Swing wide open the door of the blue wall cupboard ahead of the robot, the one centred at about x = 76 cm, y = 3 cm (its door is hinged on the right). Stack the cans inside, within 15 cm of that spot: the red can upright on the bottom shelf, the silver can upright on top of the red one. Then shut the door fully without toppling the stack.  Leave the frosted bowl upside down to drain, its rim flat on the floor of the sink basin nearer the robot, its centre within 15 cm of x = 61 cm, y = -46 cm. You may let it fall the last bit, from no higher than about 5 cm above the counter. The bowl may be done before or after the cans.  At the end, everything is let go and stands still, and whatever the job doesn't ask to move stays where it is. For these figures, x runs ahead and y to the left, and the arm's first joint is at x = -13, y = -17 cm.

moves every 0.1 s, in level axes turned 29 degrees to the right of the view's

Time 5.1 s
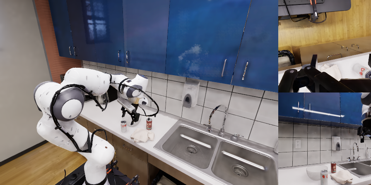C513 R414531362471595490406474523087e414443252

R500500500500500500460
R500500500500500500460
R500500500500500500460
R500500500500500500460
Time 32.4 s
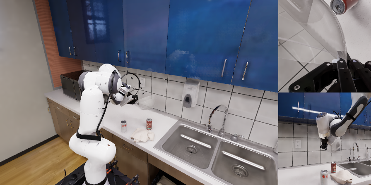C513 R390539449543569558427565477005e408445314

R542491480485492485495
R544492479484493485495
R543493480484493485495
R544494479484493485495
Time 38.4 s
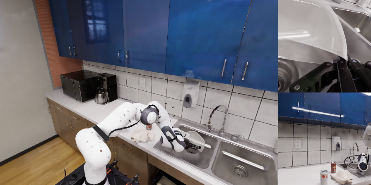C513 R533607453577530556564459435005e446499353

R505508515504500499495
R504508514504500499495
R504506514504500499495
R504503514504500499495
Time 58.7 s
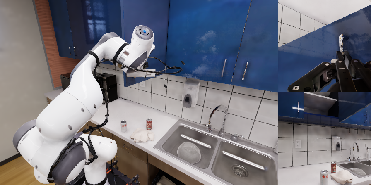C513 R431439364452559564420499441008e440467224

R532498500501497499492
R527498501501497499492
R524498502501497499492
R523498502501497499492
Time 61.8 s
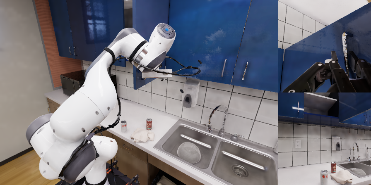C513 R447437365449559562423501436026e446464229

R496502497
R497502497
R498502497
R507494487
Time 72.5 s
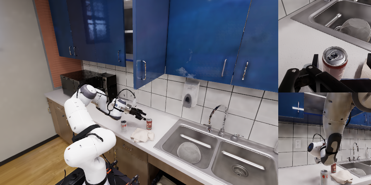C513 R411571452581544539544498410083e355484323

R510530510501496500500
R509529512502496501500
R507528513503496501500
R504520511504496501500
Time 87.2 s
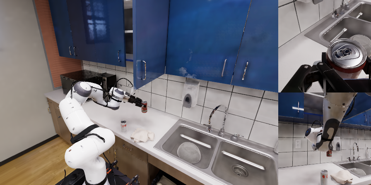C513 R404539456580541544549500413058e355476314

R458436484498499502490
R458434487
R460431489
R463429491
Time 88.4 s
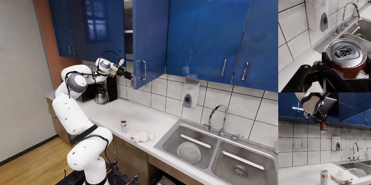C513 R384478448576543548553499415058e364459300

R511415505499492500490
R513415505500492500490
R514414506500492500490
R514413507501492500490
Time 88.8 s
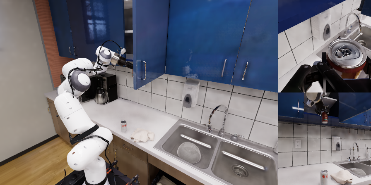C513 R389453448572544553559499420058e371454301

R515411507501492500490
R514411507501492500490
R512412507501492500490
R510413507501491500490
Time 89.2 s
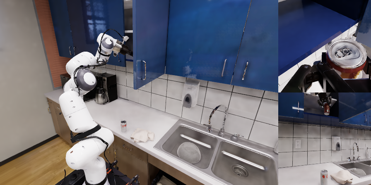C513 R394432449570544557564499423058e377452306

R504436506501493500490
R499459505501495500490
R495479504501497499490
R492489504
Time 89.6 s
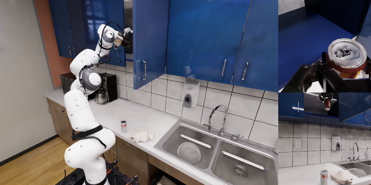C513 R397418449566545560567499426058e381453313

R493492504
R494492504
R497492504
R499494503
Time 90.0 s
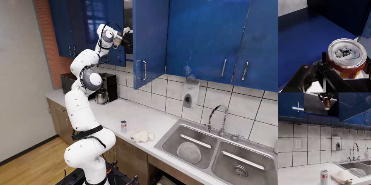C513 R396417450566544561568499427058e380453314

R500496501
hold
hold
hold
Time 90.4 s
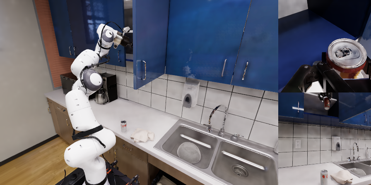C513 R396416451566543561568499427058e380454315

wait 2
R504504514500494501490
R508507529500488501490
R511508537500485501490
R515510544500482501490
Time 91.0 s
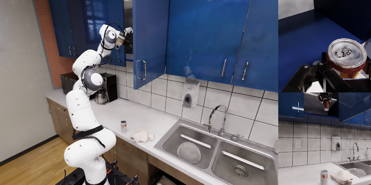C513 R397417457562543566574498432058e382454316

R515510547500480501490
R511509543501480502490
R510509543501480502490
R507509541501481502490
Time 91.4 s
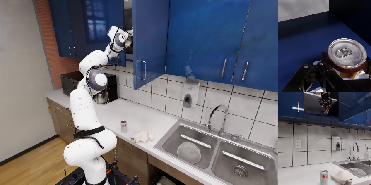C513 R402420470550543575584497446058e387453319

R505508538501482502490
R503505528501486502490
R502501523501490501490
R500497519502493501490
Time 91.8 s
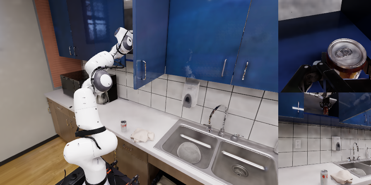C513 R405423478540545580590498456058e391454324

R498496519502495501490
R499496518503497500490
R499499516502498499490e508508516
R499501514e507507512
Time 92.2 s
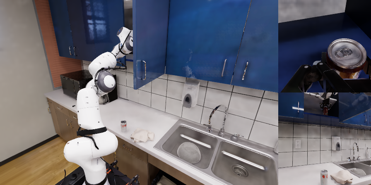C513 R406423482537545581591499459058e393456328

R499501511
R500500506
R499501503
R497502502
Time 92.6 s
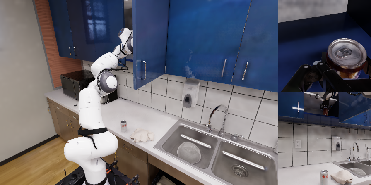C513 R407424484537546581591499459058e394458330

R496504502
R496503502
R496503502
R496504502e500494493
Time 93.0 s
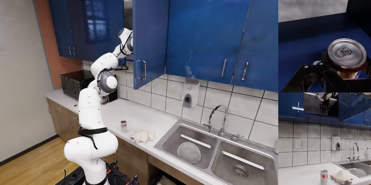C513 R407424484537545581591498459058e394458330

R496503502e500494493
R496504501
R498504501
R499504500
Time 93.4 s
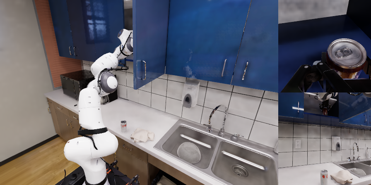C513 R406424485538543582591497459058e394457330

R499504499
R498504499
R498504499
R498504499
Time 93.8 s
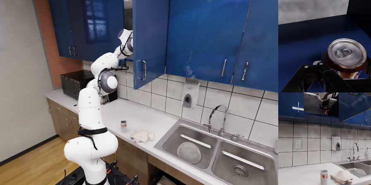C513 R406424485537543582591499459058e395456329

R498504499
R498504499
R499504499
R499504500
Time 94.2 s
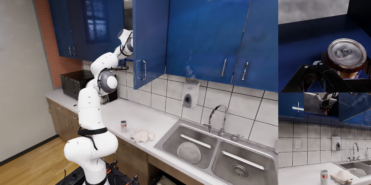C513 R406424484537543582591499459058e395456328

R500504500
R500503500
R500503500499500500517
R500503500499500500517
R500503500499500500517
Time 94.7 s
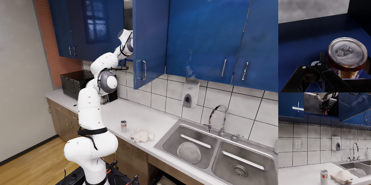C513 R406425484537544582591499460067e394456328

R500501500500500500512
R502495499
R503493499
R504493499
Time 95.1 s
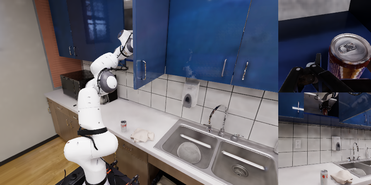C513 R405426484536545582592499460075e394456328

R503494499
R502495500
R502497501
R501498501
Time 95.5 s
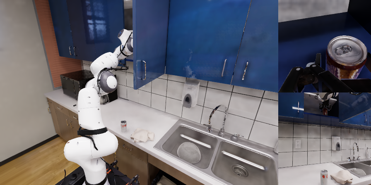C513 R406425484536544582591499460075e394455327

hold
R494498488502503498508
R487497474504506497508
R482498467505506498506
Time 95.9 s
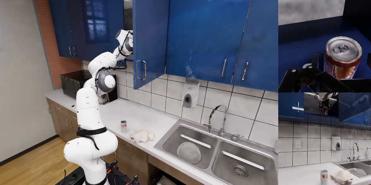C513 R405422481543539581589497455083e393454324

R477506460504507500500
R479513458503509501500
R481518458502510501500
R480524459501513501500
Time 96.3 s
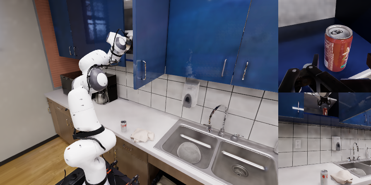C513 R397422469552533579584498446083e389449311

R479527458501516501500
R481525462501517500500e477501477
R480524462502518499500e470507482
R481522462503520497500
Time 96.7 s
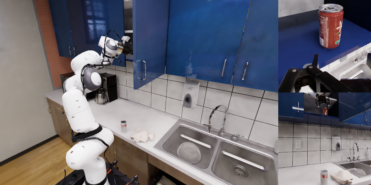C513 R390430458562534571575499434083e384448304

R482519463504521496500
R482523465504520495500
R483526468504519494500
R484530469504518494500
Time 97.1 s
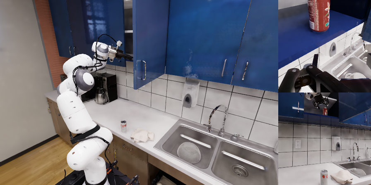C513 R384436449573531561565499424083e375451301

R490522476504514495500
R491526481503512496500
R493531483503511496500
R493539483502511496500
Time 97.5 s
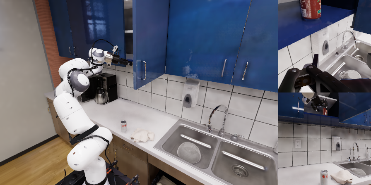C513 R380446444581526553555499417083e368455299

R494532486502509497500
R492535487502508497500
R491538488502508498500
R490545487501508498500
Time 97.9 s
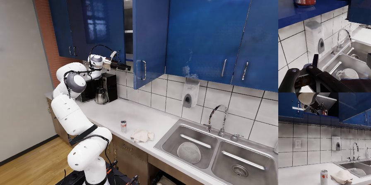C513 R378456441584523548550499413083e363459298

R492538489500507498500
R491540489500507498500e479519497
R491543488501507499500
R489548487501508499500
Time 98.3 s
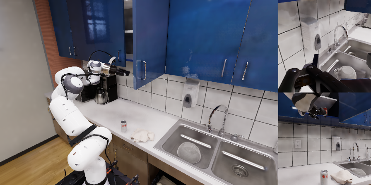C513 R375467439587521545546498411083e359463297

R491539488501507499500
R491540488501507498500
R491542488501507499500
R491547488501508499500
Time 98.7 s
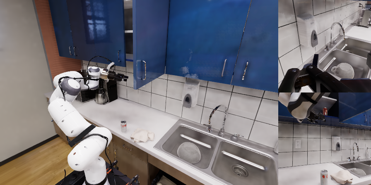C513 R372477437589519542543498410083e355467297

R493539490501507499500
R493541490501507499500
R493543491501508499500
R493549490500508499500e482529508
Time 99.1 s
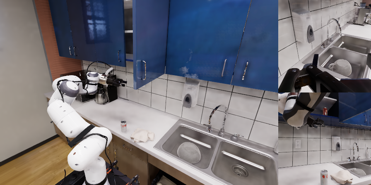C513 R369490434591518537538499408083e350472297

R495540492500507499500
R495541492500507498500
R495543491501508499500
R494549490501508499500
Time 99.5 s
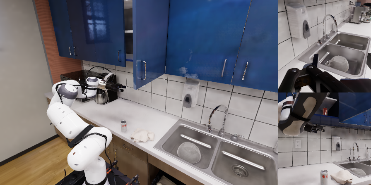C513 R367501431593516533534499406083e346478297

R495540493501507499500
R495541493500507499500
R495543492500507500500
R494548491500507500500
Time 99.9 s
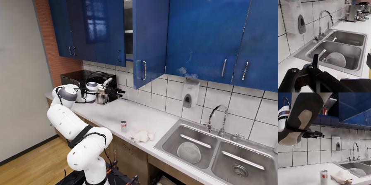C513 R366513429594515530530499405083e344484298

R495539493500506500500
R495541493500507500500
R495544492500507501500
R494549491500507501500
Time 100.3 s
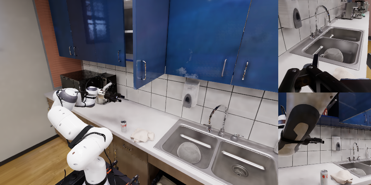C513 R364524427595515526527499404083e341489299

R495540493500506501500e493527511
R495541492500507500500e493529512
R495544491500507500500
R495550491500507500500
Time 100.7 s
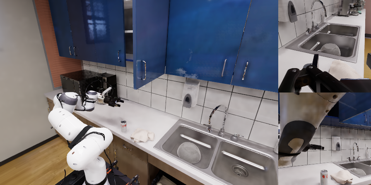C513 R363534425596515524524499403083e340494300

R496542493500506500500
R497543493500507500500
R496545492500507500500
R495548491499507501500
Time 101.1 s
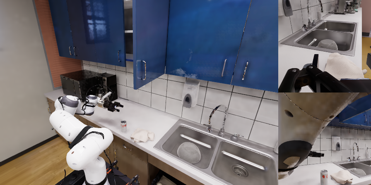C513 R362547422597515520520499402083e338501302

R496542492499506501500
R496538493499506500500
R497534493500506500500
R497531494500506501500
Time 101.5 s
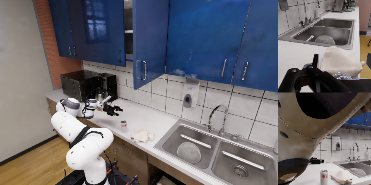C513 R361555420597514518518499402083e338506304

R498529494499506501500
R498525495499505501500
R499522495499505501500
R499520495499505501500
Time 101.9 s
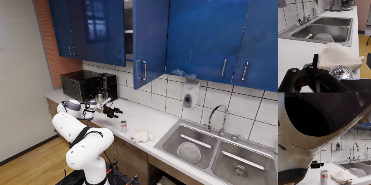C513 R361561420598514516516499401083e338510306

R499519495499505501500
R499519495499505501500
R499519495499505501500
R500517495499504501500
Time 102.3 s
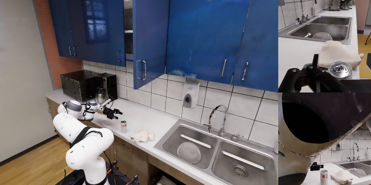C513 R360564419598514515515499401083e338511307

R500514495499504501500
R500512495499504502500
R500511496499504502500
R501510496499504502500
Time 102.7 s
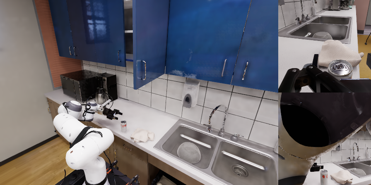C513 R360565419598514515515499401083e338512308

R501509496499504501500
R501508497499503501500
R500506499
R500503499
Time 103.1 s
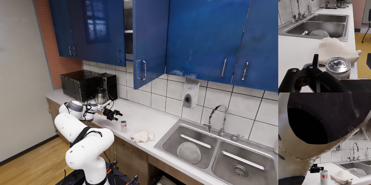C513 R360567418598515512512499401083e339513309

hold
hold
hold
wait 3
R506513500
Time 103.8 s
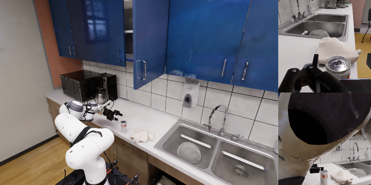C513 R360568418598515511512499401083e339514310

R511526500
R511525501
R514529504
R514529507
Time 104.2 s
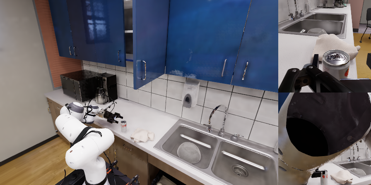C513 R363574417598514510510498401083e339516310

R514529508
R511521507
R511516507
R511513507
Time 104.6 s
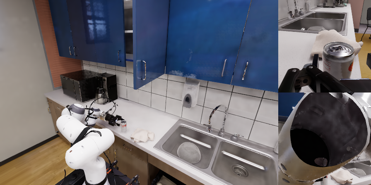C513 R366580417599513510510498401083e339519311

R512512506
R510510506e501493503
R511508506e501492503
R511506506
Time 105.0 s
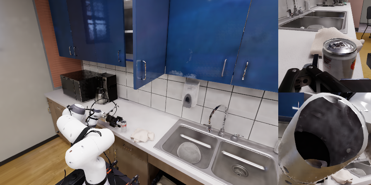C513 R368583417599514509510499400083e339520312

R510502507
R510501506
R511500506
R509500506
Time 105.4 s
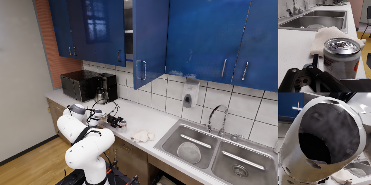C513 R370584418599514509510499400083e339520312

R507499505
R505498505
R503498505
R503497504
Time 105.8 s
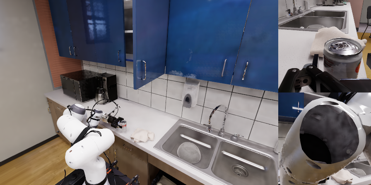C513 R371584418599514510510499400083e339519312

R503497504500497501460
R503498503500498501460
R502498500500499501460
R500499499500500501460
